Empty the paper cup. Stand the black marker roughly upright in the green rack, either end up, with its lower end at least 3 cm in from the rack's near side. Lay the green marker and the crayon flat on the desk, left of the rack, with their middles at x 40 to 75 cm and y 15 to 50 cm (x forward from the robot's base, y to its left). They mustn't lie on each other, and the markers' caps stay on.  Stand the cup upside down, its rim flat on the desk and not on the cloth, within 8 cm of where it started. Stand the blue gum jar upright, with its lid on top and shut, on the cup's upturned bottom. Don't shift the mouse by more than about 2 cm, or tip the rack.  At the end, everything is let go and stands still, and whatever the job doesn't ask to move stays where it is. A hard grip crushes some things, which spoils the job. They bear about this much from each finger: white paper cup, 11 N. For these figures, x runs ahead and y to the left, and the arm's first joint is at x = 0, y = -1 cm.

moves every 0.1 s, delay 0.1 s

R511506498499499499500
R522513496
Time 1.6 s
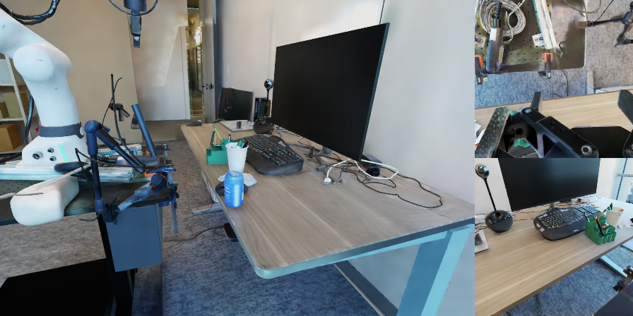C520 R407480497483596523469472591088e307426442

R543525492497497497500
R561536488496495497500
R574544485495494497500
R582548484495493497500
R586548483494493497500
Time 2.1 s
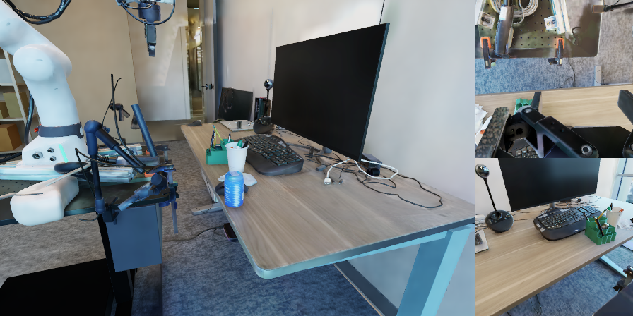C520 R423489495487597520465477591088e318421445

R589546482494493496500
R590544482494492496500
R590544482494492496500
R590544483494492496500
R591545483494493496500
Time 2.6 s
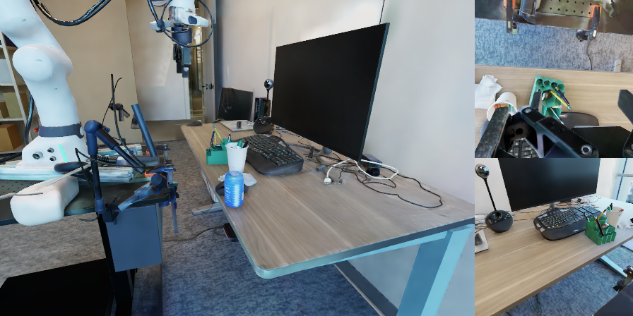C520 R452508489491599513457485589088e344415454

R591545483493493496500
R592546482493492496500
R590544483493492496500
R588543483494493496500
R578537485495494497500
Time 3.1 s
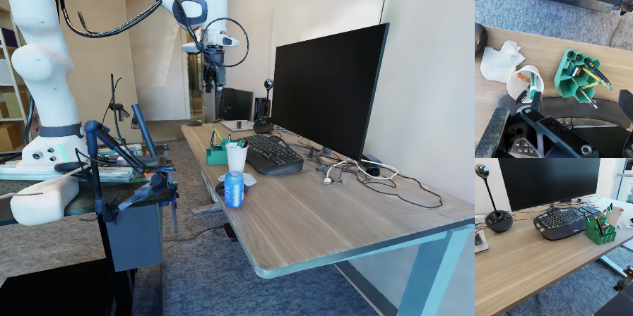C520 R481525484496600506450493586088e371418462

R569532486495494497500
R554523489496495497500
R542515491497496497500
R527507494498497498500
R518501495498497498500
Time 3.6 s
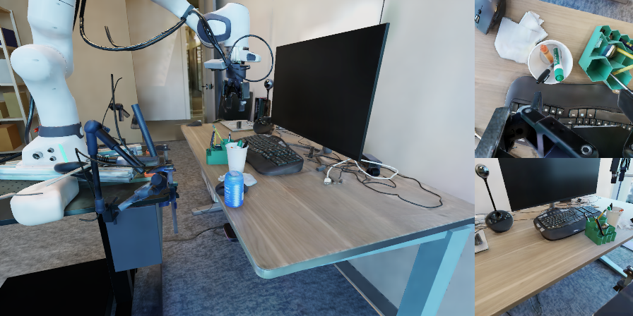C520 R501536481498600501447498584088e390426467

R511497495499497499500
R508496495
R506497495
R505498495
R504499496
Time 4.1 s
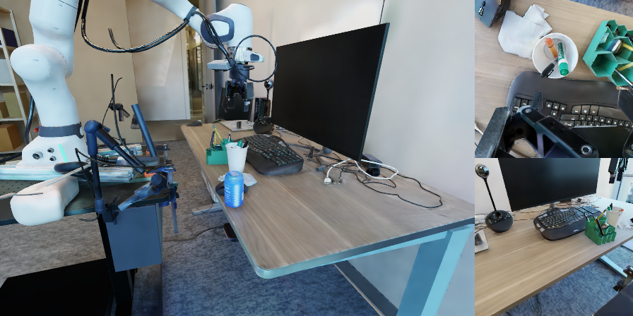C520 R503536481499600501445499584088e392428468

R502500497
hold
hold
hold
R498499501
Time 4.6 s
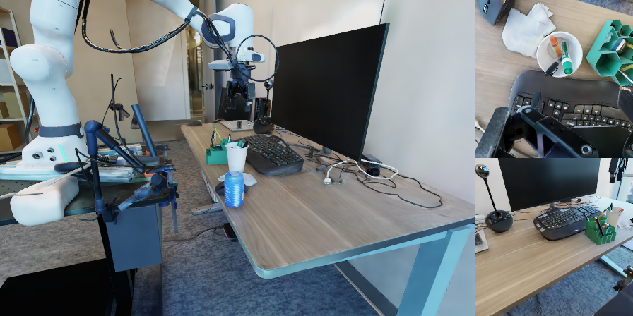C520 R505536480500600500444499583088e392428467

R498499501
hold
hold
hold
R501505499500507499460
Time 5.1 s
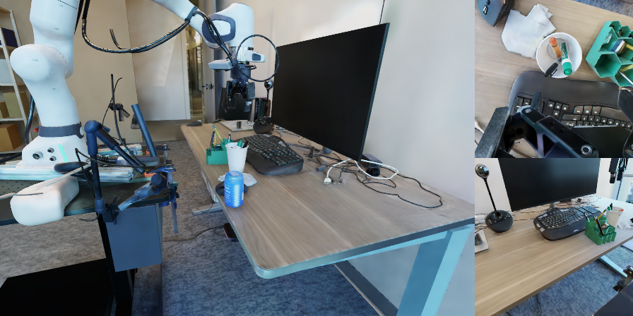C520 R504536480499600500444499583088e392428467

R503510497500514499460
R507520494500527497460
R511529491501537496460
R515537489501545495465
R515541489502550494474
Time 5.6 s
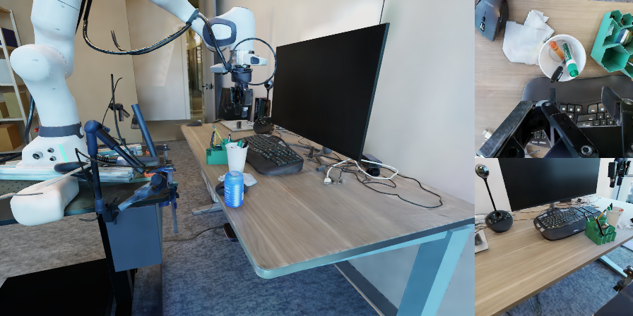C520 R506540477500600500466500594052e394430468

R514542491502551494483
R513540492502550493492
R512534494502544494500
R510529495502539494500
R508527496502529495500
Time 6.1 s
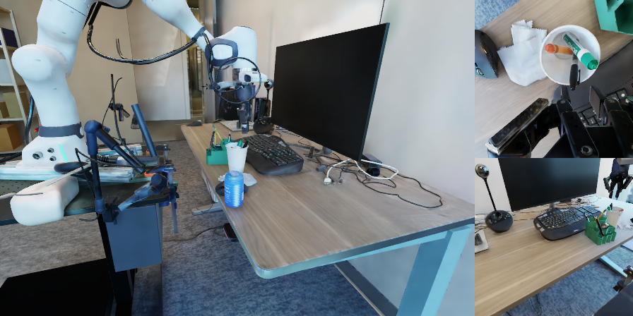C520 R510554473504600499523500597031e401435471

R507526498502521496500
R505525499501513496500
R505524500501509497500
R504516501501506497500
R504509501501505497500
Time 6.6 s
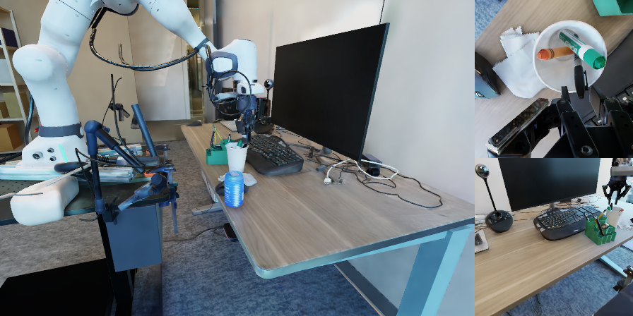C520 R512563471505600498541500591031e404439472

R504503502501504497500
R504500502501504497500
R504500502501503497500
R504500502501503497500
R502501502501503498500
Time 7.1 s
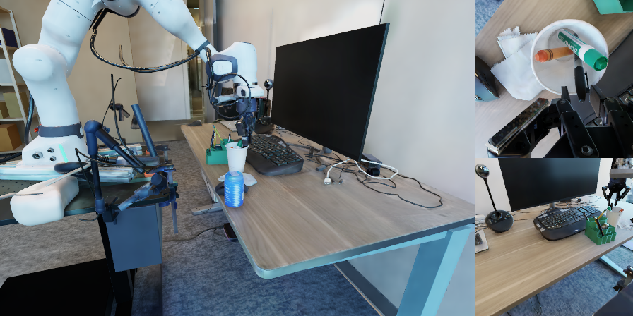C520 R512564471506600498542499591031e405440473

hold
R499502500
R498502499
R498501499
R498500499
